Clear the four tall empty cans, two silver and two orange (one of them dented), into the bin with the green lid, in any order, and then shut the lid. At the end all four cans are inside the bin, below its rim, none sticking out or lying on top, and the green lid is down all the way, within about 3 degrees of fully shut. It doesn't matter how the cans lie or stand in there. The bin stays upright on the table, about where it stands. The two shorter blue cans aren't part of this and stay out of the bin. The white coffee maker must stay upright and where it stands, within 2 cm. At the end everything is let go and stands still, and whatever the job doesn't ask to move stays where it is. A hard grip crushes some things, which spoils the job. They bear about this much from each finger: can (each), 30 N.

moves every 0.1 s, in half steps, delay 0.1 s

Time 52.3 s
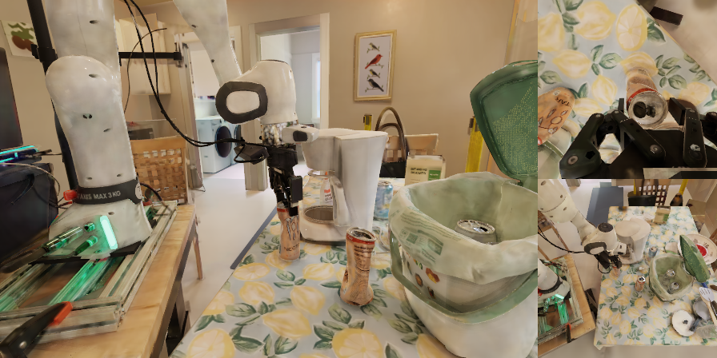C515 R508564408506600502463500593069e436409399

R497496499502500499490
R498496501502500499493
R496498501
R496498501
R496498501
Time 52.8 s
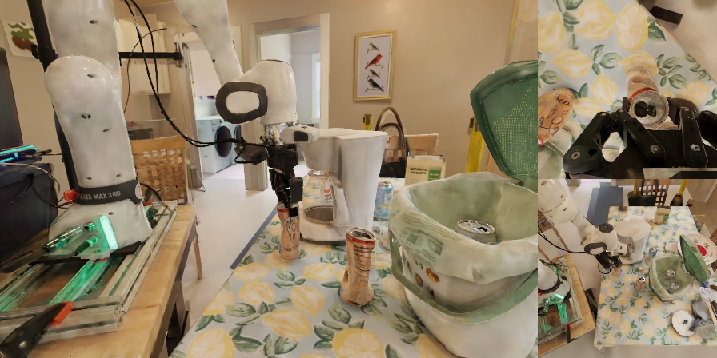C515 R508564408506600503463500593059e436409399

R496498501
R496498501
R496498501
R496498499
R499480498
R501464496
R513434487
R521412474
R539388458499510503500
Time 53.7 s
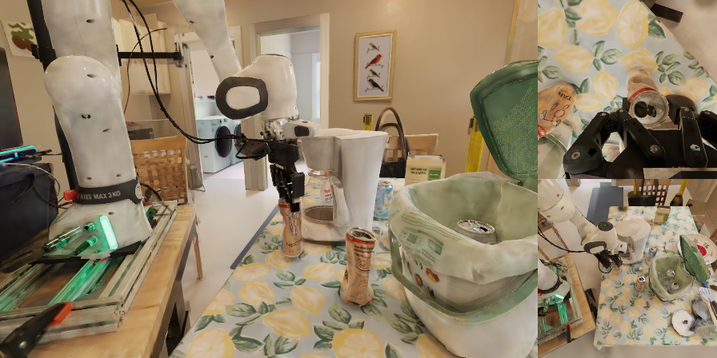C515 R510560408508600504462500592059e432408397

R556372446501520502500
R567368436500528500500
R572370432502534499500
R573374427500540500500
R575378427501544502500
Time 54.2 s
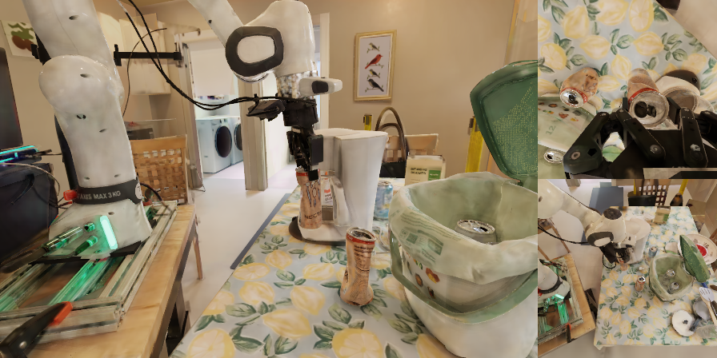C515 R521537399511599506473497596059e420405390

R575380427501546502500
R575380427500548500500
R574380429500550500500
R572380432500550500500
R579396434501546502500
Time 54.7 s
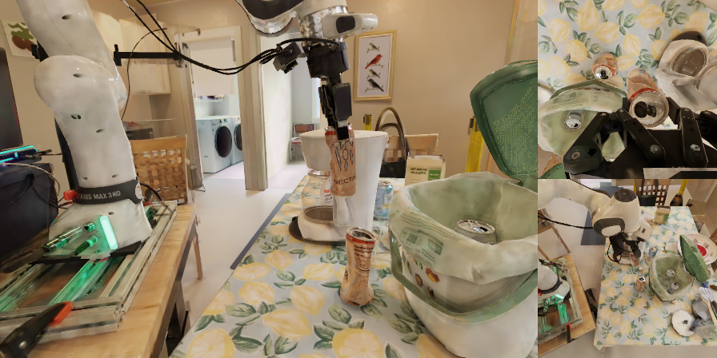C515 R536514387518598506500494600059e415405388

R586410434499544503500
R593446438499538504500
R598478445497534505500
R584502455498526507500
R584518460499524509500
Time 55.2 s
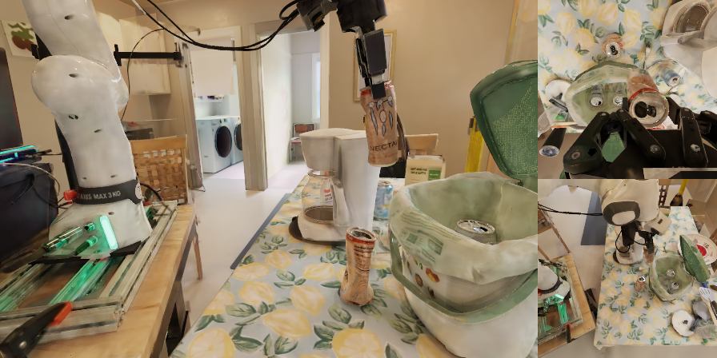C515 R550498376523597504521491597059e420405388

R580520461499520509500
R576518462499518509500
R558514470497514509500
R550514473496512508500
R543512477498508507500
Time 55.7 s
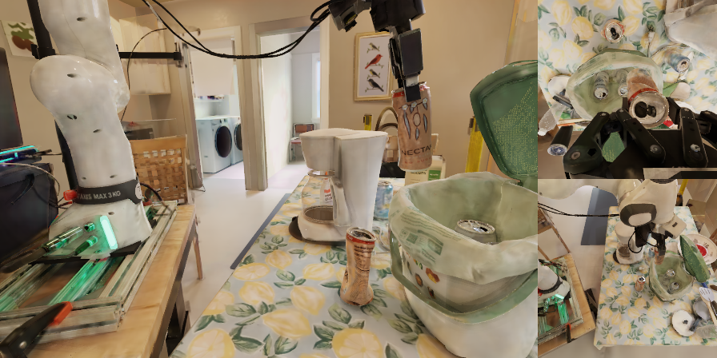C515 R562500371523597502528491595059e432408390

R539510479498508507500
R535510478499506509500
R532512481499504509500
R528512482499504509500
R526512483496502508500
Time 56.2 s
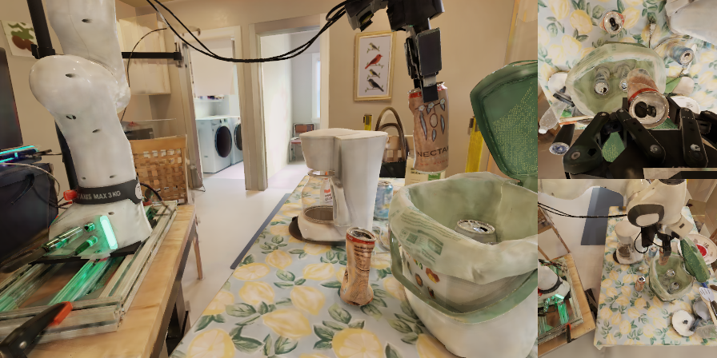C515 R567500369523597502531491595059e438410391

R526512483496502508500
R523512486496500508500
R517510488498500507500
R511510490499500509500
R508508491499502509500
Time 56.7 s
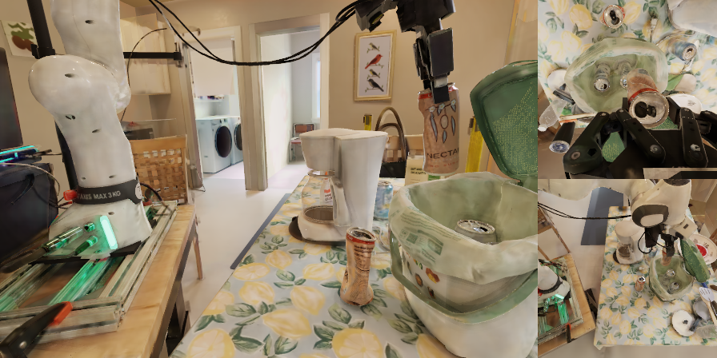C515 R571501367523597501531491595059e442411391

R506508492498502507500
R506508494498502507500
R506508494498500507500
R506506498
R504504501
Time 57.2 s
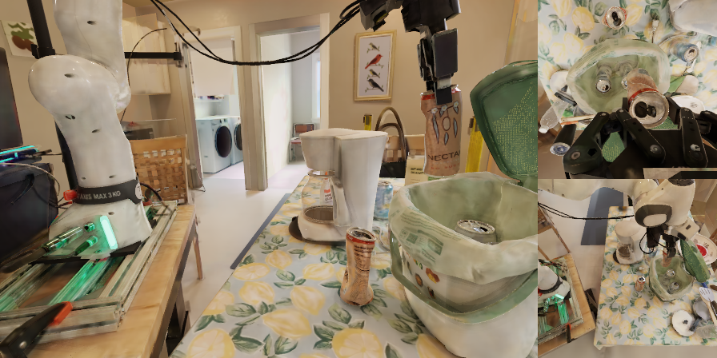C515 R571502366520598501532492594059e444412391

hold
hold
R496498501
R496498499
R496498499
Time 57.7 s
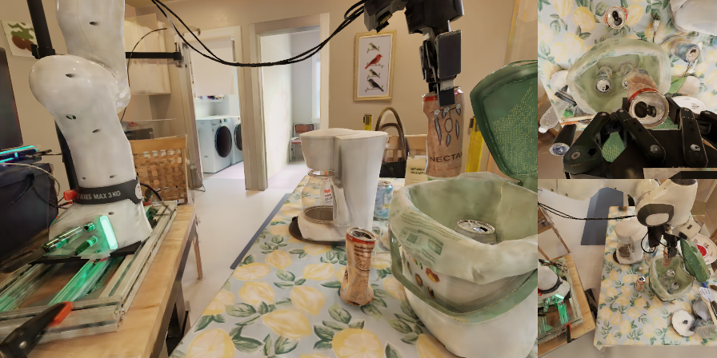C515 R572502366519598500532493595059e445413392

R496498501
R496498501
R496498501
R496498501
R497522503
R499544503
R501574504
R508596504
R513598502
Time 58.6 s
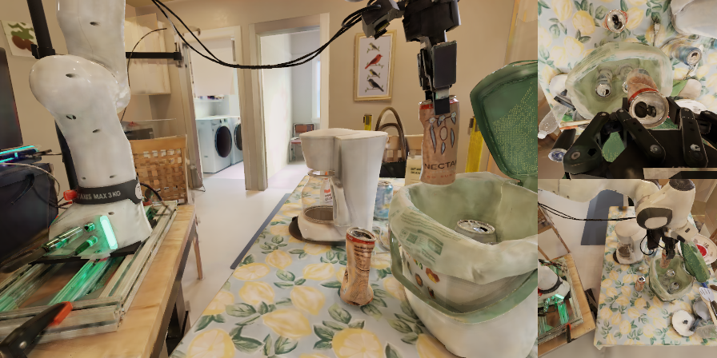C515 R571507366518598501532493594059e446413392

R515602501
R517602501498500494500
R515596501498500494500
R515598501498498494500
R515600499498498494500
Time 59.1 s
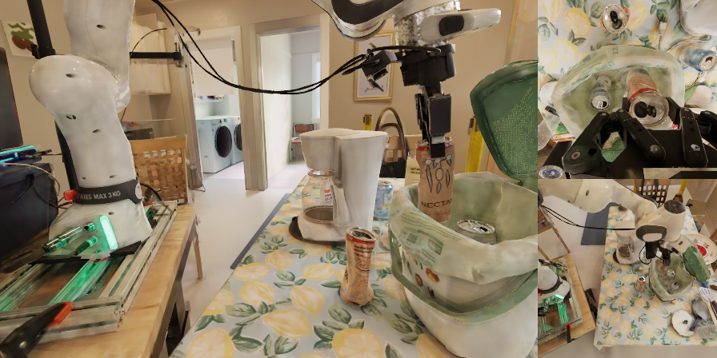C515 R571525367517598501533493594059e453417393

R514598497500498494500
R513600496500500494500
R515596493
R513588494
R513566496
